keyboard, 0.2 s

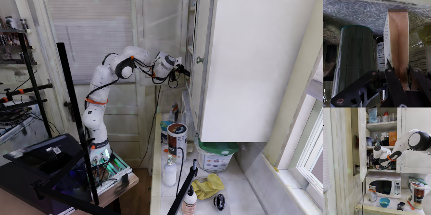R 255 451 1439, 83 53 17, -19 -1 98, 18. Camera 892, 0 46 89, 100 0 0

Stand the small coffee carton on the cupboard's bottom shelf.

> z36
